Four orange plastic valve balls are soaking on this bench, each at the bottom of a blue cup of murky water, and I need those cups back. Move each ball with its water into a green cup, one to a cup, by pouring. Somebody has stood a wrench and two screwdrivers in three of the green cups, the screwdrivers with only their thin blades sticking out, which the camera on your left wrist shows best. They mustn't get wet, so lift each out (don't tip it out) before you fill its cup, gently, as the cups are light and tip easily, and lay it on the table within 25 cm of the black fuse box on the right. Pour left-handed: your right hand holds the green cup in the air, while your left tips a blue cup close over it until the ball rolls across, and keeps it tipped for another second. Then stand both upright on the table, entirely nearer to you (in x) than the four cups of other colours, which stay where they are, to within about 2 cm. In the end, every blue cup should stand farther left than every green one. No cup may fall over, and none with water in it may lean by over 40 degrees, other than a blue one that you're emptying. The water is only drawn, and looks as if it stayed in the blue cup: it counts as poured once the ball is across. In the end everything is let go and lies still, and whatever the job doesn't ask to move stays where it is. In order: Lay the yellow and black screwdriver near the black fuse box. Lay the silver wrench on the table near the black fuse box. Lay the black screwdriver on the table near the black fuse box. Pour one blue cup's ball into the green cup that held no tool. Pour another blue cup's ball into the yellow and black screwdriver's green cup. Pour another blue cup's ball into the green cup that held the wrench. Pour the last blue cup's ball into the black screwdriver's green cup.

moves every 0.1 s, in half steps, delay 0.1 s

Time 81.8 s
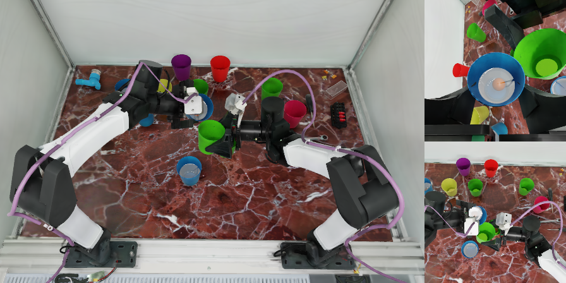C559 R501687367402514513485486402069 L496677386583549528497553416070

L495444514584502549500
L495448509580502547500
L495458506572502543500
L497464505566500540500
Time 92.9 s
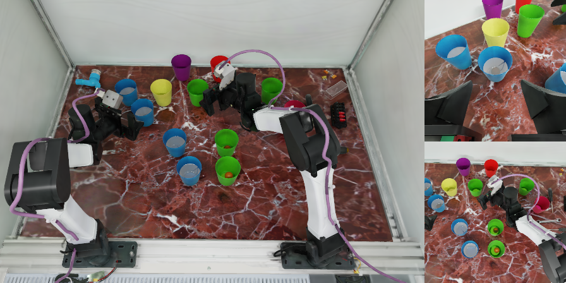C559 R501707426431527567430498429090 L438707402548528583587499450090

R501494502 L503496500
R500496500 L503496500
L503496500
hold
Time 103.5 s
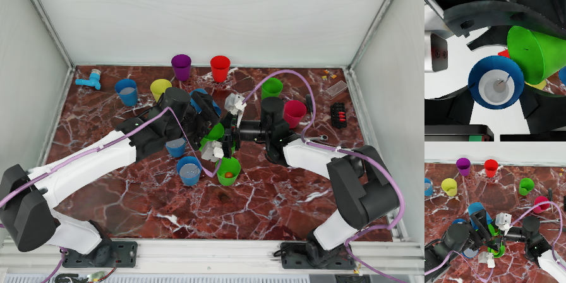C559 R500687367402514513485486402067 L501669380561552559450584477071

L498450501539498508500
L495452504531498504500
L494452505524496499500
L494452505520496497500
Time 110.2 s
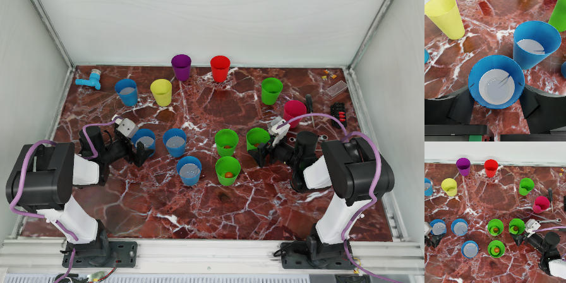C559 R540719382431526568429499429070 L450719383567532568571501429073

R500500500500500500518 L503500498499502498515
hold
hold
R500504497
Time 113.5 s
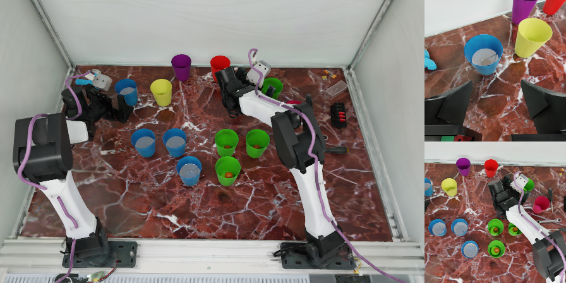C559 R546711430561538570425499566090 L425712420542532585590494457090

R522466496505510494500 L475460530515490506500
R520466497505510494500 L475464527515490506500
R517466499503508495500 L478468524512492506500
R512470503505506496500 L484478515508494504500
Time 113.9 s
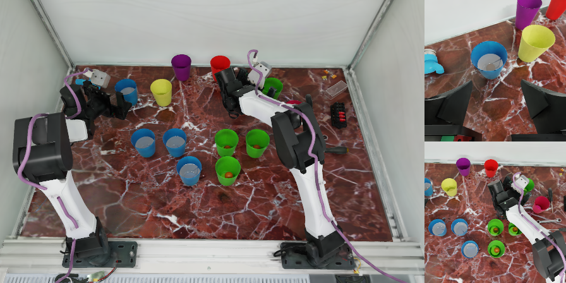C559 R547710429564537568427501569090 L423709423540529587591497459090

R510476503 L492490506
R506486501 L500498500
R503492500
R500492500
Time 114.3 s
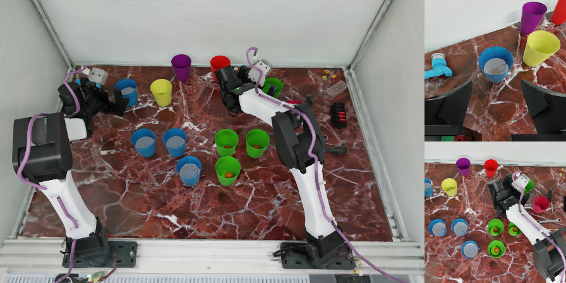C559 R548707429566534567429501570090 L422707425537527589592500461090

R500492500 L503500498
R498492501 L503500498
R498494501 L503500498
R498496501 L503500498
L503500498
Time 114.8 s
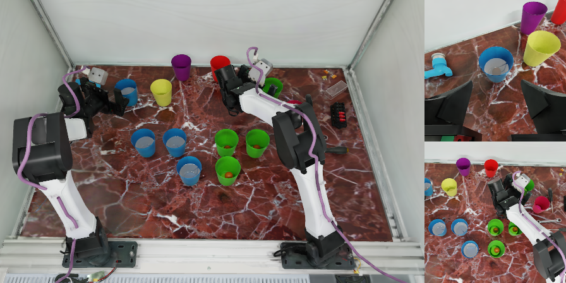C559 R548707429566534567429500570090 L421707425537528589592500462090

hold
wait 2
R504514512501498502500 L506512508
R508524524504498502500 L509524518502500499500
R519544534 L513546533
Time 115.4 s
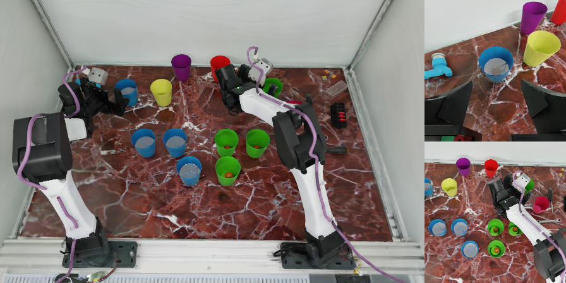C559 R548706430566534567429499570090 L421707425537527589592500462090

R531568539 L517566548
R541588539493498498500 L525572554497500500500
R543608535486496495500 L526560556
R538614529481494495500 L523534553
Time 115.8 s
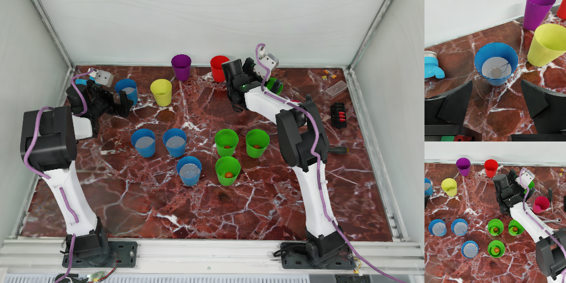C559 R553704436566530569430492571090 L424716430538529588592499461090

R530606525481494495500 L518518552
R520588520483494498500 L514516540
R514574517486494498500 L512518531
R504562515490494500495 L509520518499498498495
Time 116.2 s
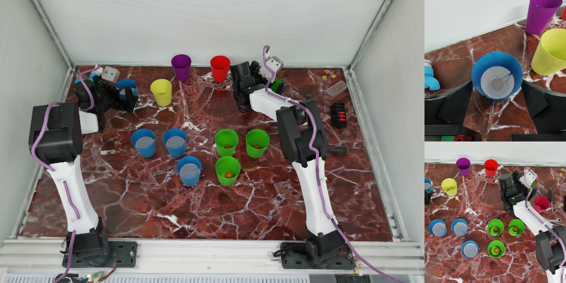C559 R558712439567532567430497572090 L426717437538527588592501461090

R499554511492494499495 L509520511498498497495
R496552511493494501494 L506520508498498497494
R496552508492494499494 L506518508499498498494
R496554508490496500495 L506518508499498498494
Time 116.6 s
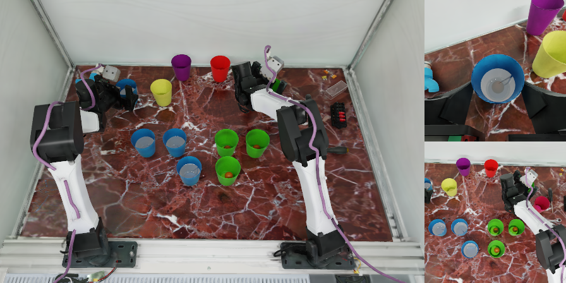C559 R559712440567532567430497571086 L426717438538527589592500461085

R497554505490496500494 L506518508499500498494
R498550504492496499494 L506516505499500498494
R500536500493498501494 L505510503499500498494
R501514502497498500494 L502500503500500500494
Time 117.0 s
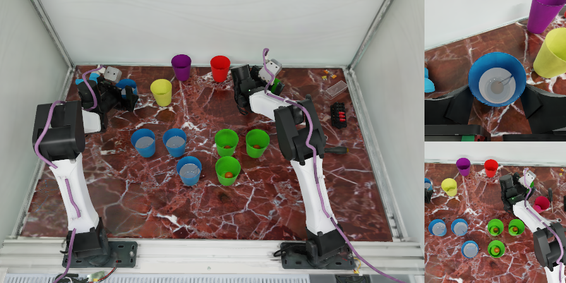C559 R558718441566534567429500570077 L427720438538528588592499461075

R501500502500500500494 L500494503501500502494
R500498500500500500494 L498496501501500502494
R500496500501500502494 L499498498500500500494
R500496500501500502494 L499500498500500500495
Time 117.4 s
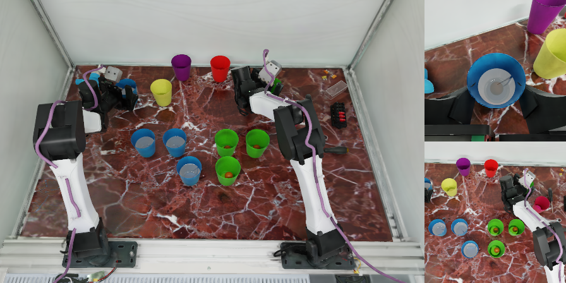C559 R558719441565535567428500570070 L427720439537528589592499461070

R500498500501500502495 L500498500500500500495
R500498500500500500495 L499500498500500500507
R500498500500500500507
hold
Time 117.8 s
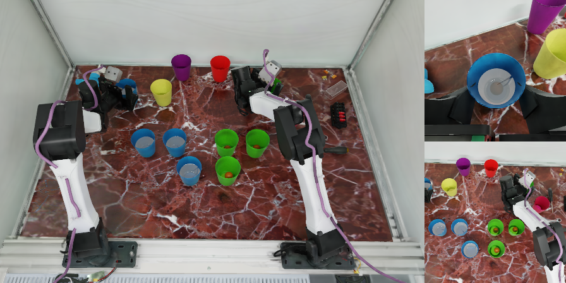C559 R558719441565535567428500570069 L427720439537528589592499461070

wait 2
R496480501503496500500 L501486494
R493464501503494500500 L504474492498502501500
R475436494508476504500 L513458475500512500500
R462408484511462507500 L521444456500520500500
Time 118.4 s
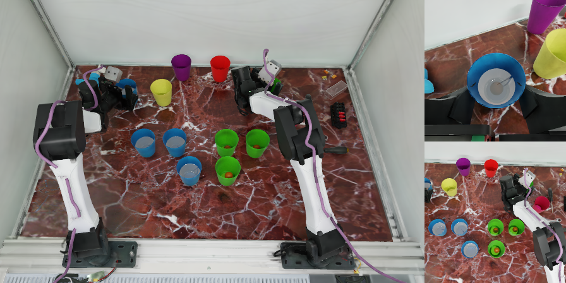C559 R558719441564535568427501568069 L427720439537528588592499461070

R445384465512442509500 L533434431500530500500
R430364459519430511500 L541430412503538500500
R422364449519422511500 L545438404503542500500
R414376442517418512500 L542450398501542502500
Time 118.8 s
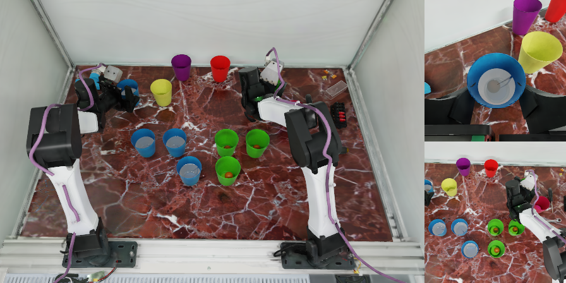C559 R555710434546538581413498550069 L432713431547528584588498452070

R408390437516416510500 L547460405498542501500
R407398433513416510500 L557462410497542500500
R404410425516416510500 L571460425497542500500
R403418421517416512500 L581460432497542500500
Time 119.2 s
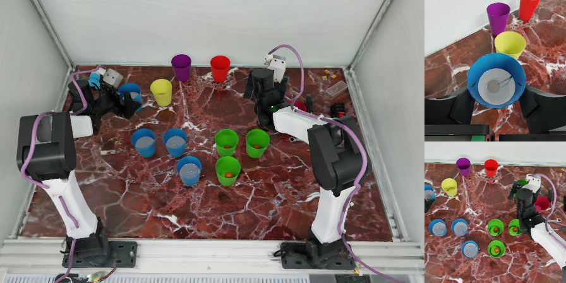C559 R546696424512537592402491516069 L437706421559528576579498439070

R401438412517416512500 L594460435497544500500
R399454406519416511500 L601458434497546500500
R400466401519416511500 L599454438497546500500
R399472396517414512500 L594444442499544498500
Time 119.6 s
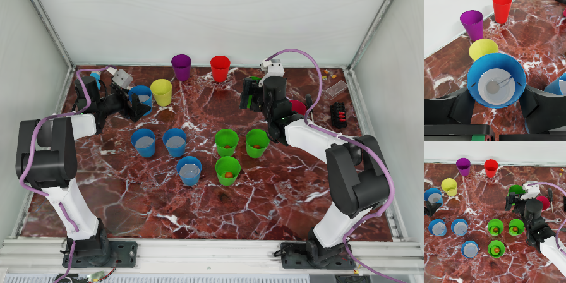C559 R535690411476533591403485480069 L449703414571530564568497427070

R398468392518414514500 L592436449502544499500
R398466389519414515500 L591432447503544498500
R401466387521414514500 L591432447503544498500
R402466384521414514500 L588434444503544498500
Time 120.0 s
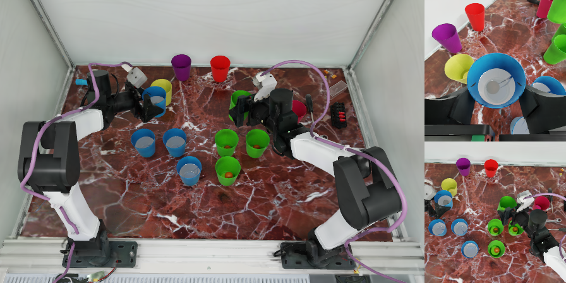C559 R525691399447530579415481450069 L461698409580531552556496417070

R401468380521414514500 L588434444502544496500
R403470375519414515500 L588434441502546496500
R408474376519416515500 L587430442503544495500
R415476378518418514500 L587430442505544496500
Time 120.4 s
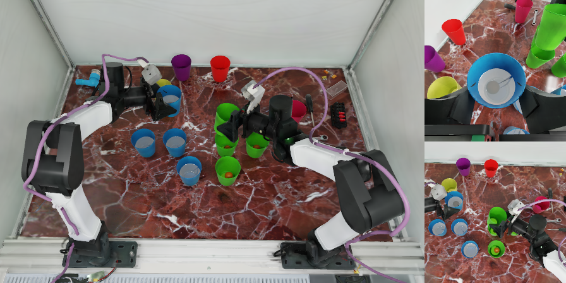C559 R513690386420523556440479423069 L474692405587531538541496409070

R429484396517430512500 L579440438503538495500
R439494413515442509500 L572448433503534495500
R458502439509460505500 L555464431501526494500
R472506458507474502500 L541468432502520496500
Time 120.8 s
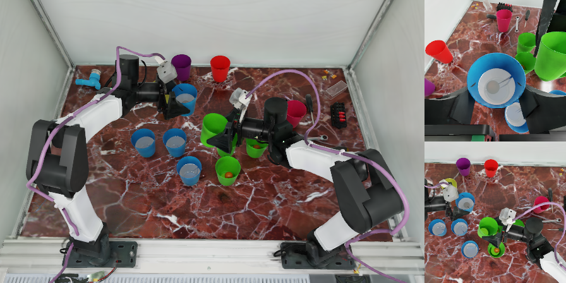C559 R502686372405515527470481406069 L487685399593529523524499403070

R482502471505482503500 L524466446502514496500
R487500477504488502500 L511474456499510496500
R488500481504490502500 L503486465498508497500
R488502481504490502500 L501496469496506498500
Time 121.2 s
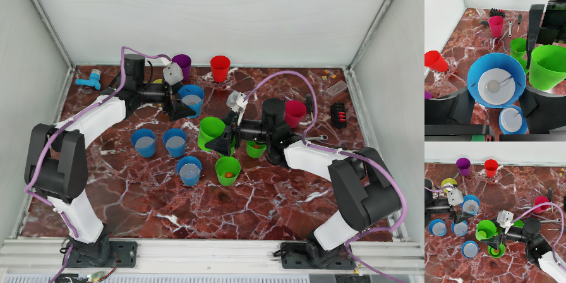C559 R501687370404514522475482405069 L492681395594528520520501402070

R488502481504490502500 L499498470496506498500
R490504485503492500500 L501496472496506498500
R494506489 L500492474498506497500
R499508493 L502490480498506497500
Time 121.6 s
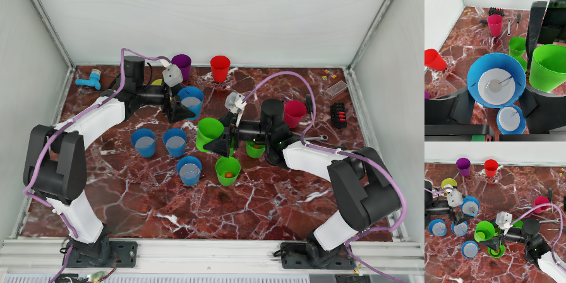C559 R500686368403513519479484404069 L491682393594528519520501402070

R500508497 L503496485496506498500
R502508499 L503502490
R502506499 L502506496
L500504500
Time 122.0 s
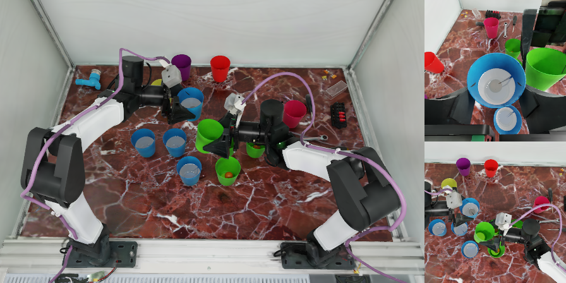C559 R499687368403513518480484403069 L492680391595527517517499402070

L500502503
L501502504
L501502504
L501500504
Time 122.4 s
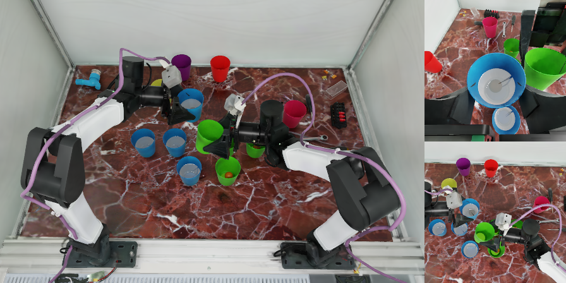C559 R500687367403513518480484403069 L492680391595528516517498401070

L501500504
L501500504
L501500504
L501500504
L501500504
L501504504517500512500
L502506503532502525500
L506498501552504538500
L504482502568504545500
L498464501578504548500
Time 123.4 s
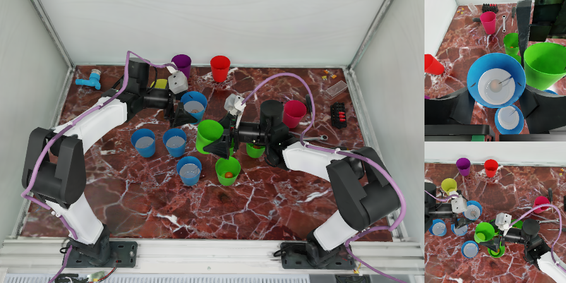C559 R500687367403513518480484403069 L494683389593535515512510401070

L494444502585502548500
L492436509588502548500
L491436512589502549500
L488446514588500551500
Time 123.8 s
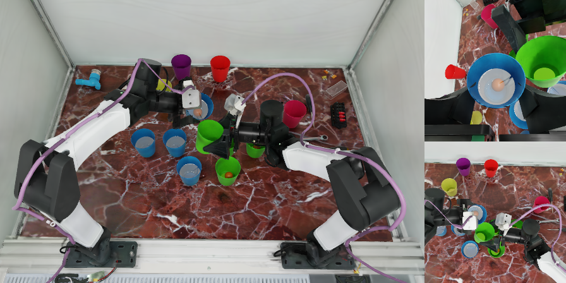C559 R500687367403513518480484403069 L496679387587545522502541409070

L485452514585500550500
L483454514582500550500
L482458509579498550500
L482466506573498545500
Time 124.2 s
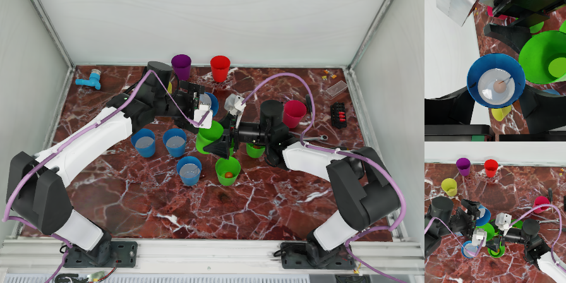C559 R500687367403513518480484403069 L499672385579551535486571431070

L482474504566496542500
L481478508560496537500
L483474511557494531500
L484470512557494527500
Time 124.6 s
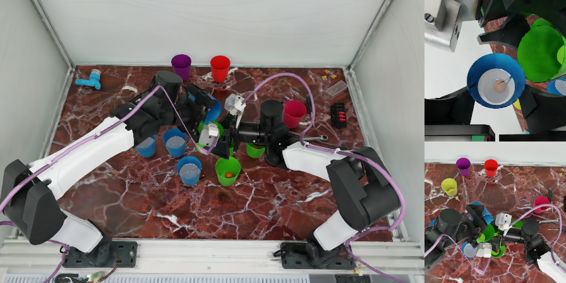C559 R500687367403513518480484403069 L501669383570554547466583456070

L486464511557494524500
L487460510557496521500
L489458509557496521500
L489462509552496518500
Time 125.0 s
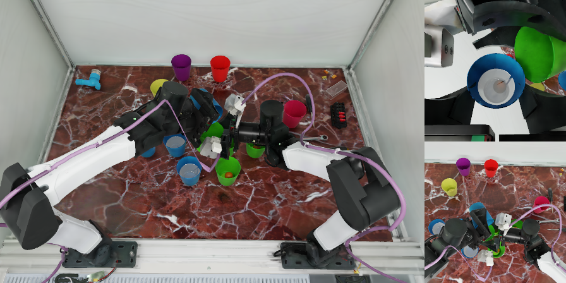C559 R500687367403513518480484403069 L502668381566553554454585474070

L491464507546494517500
L487466510539492510500
L486468511531492507500
L483470514524490502500
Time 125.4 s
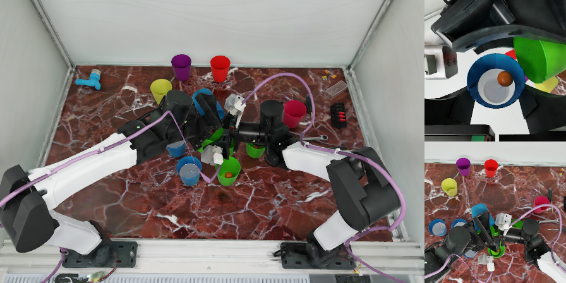C559 R500687367403513518480484403069 L503667379563550559446583488070

L481470515520490500500
L481474512518490496500
L483476511516490498500
L483476511515490496500
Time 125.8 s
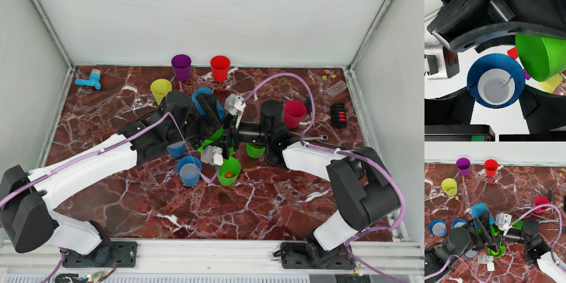C559 R500687367403514518479483404069 L503667380562549561445583491070

L485478510513492497500
L491482507510494497500
L494492505504496499500
L498500504
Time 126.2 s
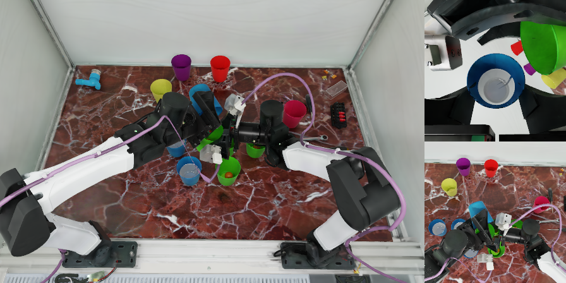C559 R500687367403514518479483404069 L501663381561544566446584494070

L501504502
L503506500
L503506500
L503506500
L503504500
L503504500
L500504500
L500504500
L500504500
L500504500
L500504500
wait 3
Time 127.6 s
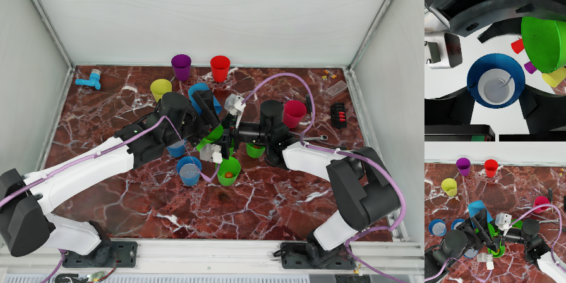C559 R500687367403514518479483404069 L501663381560543567446584494070

hold
hold
hold
L501496502
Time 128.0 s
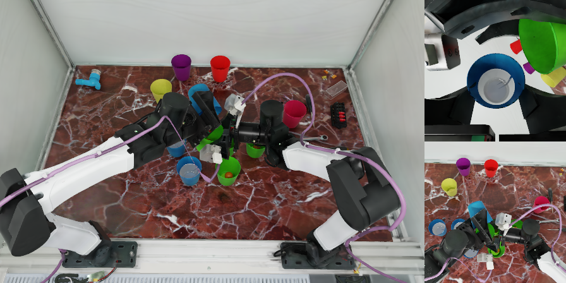C559 R500687367403514518479483404069 L501664381560545566445584493070

L501496502
L502510499472500484500
L500522497443500466500
L498528501415496447500
L492530506396492434500
L494534502386492429500
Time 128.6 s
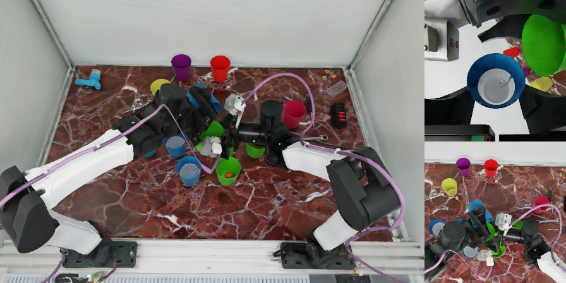C559 R500687367403514518479483404069 L500665383565549558458587473070

L501536494381496425500
L503538488380498424500
L506536482380500424500
L497534487383500424500
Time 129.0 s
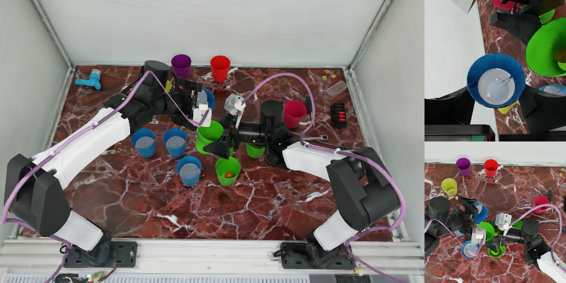C559 R500687367403514518479483404069 L496671389577550540491570430070

L488528494387500423500
L458518505402496429500
L433512509417492436500
R502502499497500500500 L403508492441484450500
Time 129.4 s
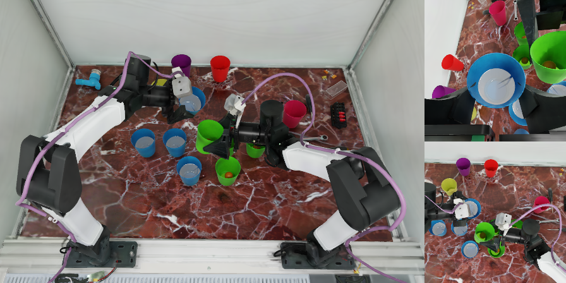C559 R500687367403514518479483404069 L489679393588540525516526405070

R505504496496500498500 L382512473459478464500
R526500485494498492500 L371514451474472477500
R545496473491496489500 L363490442489470483500
R582486456493494485500 L359470440502468486500
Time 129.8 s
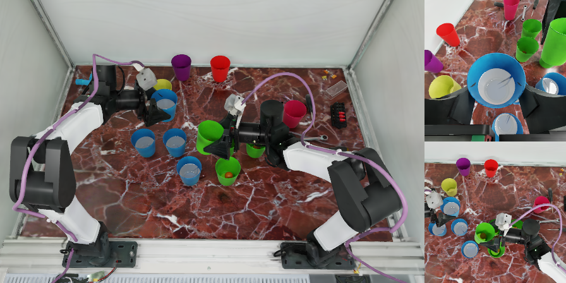C559 R500687366403515518479482404069 L468685394587534535537501407070

R612486445495492484500 L359474440504468489500
R635502435495492481500 L360490441501468489500
R640516426495490481500 L364504443497468490500
R631534433498490481500 L383520457504470492500
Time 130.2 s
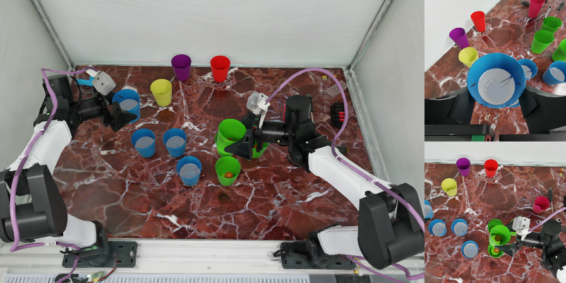C559 R517679362404519521476489403069 L442680390576530558559504420070

R623542442502492483500 L403530469510470497500
R590564465507492487500 L442554482516470498500
R563574486514494489500 L469566496522468498500
R528598501521492491500 L487586500519466498500
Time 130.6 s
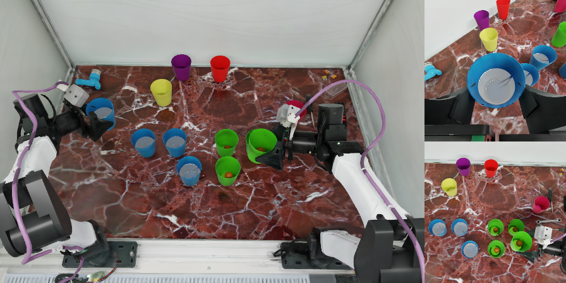C559 R537684358408529526472496404069 L425687387563528573574505433070

R509632508517494492500 L491592505519464498500
R501646504508494494500 L499594506513472497500
R500634510508498494500 L504600502508478497500
R500600510506498495500 L503586498502486496500
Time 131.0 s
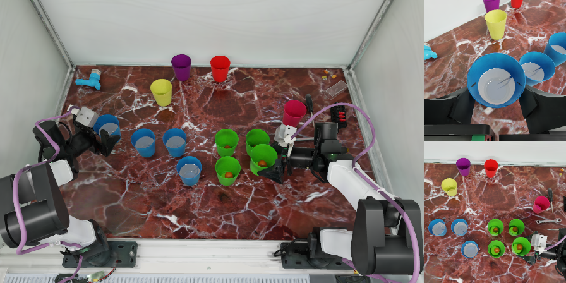C559 R539701356408532525474499404069 L424703385553526581583506444070

R499580506503498498500 L504570492499492496500
R498554501502498499500 L505544491500496497500
R498542497497496500500 L507534487499498496500
R497528492 L510520484
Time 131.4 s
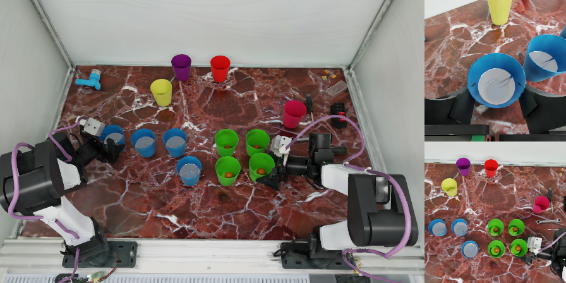C559 R540716356409534526473500404069 L424718386548528583586501450070

R496520495 L510512484
R495516494 L510506484
R497516492 L512506483
R495516491 L511508481
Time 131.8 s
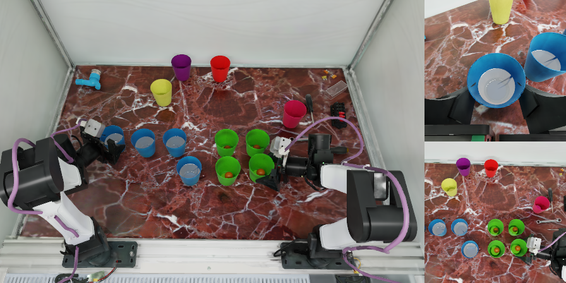C559 R540717357409534526473501404069 L424719386547527584587502450070

R495516491494498502500 L511510481
R495514491 L510508484
R497508492 L508504491
R498502494498498501522 L506500495500502500521
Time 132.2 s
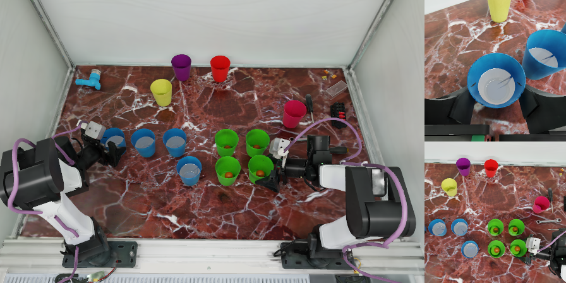C559 R540719356409534525474500404069 L425720384547528584587500451070

R499498498498498501522 L505500496500502500521
R499498498498500501517 L503500498500502500516
L502502496
L502502496
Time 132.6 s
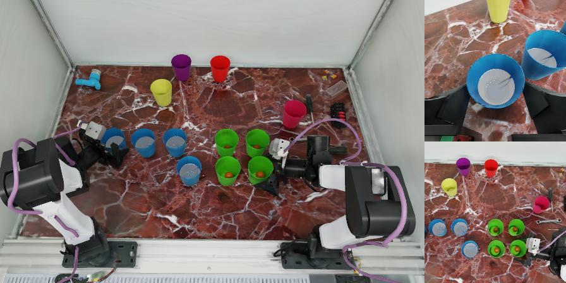C559 R540719356409534524474499404090 L425720384548527584587501450090

L502502496
hold
hold
hold
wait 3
